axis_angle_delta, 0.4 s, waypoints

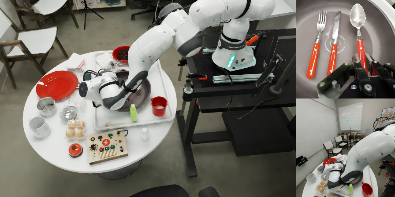R 549 51 62, -52 -39 -76, -75 63 19, 17. Camera 513 874 1072, -7 -63 -78, -99 12 -1

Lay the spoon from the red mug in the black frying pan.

position: 0.1 -0.4 -2.6; rotation: 0.65 0.32 -0.69 1.3; gripper: 0.0
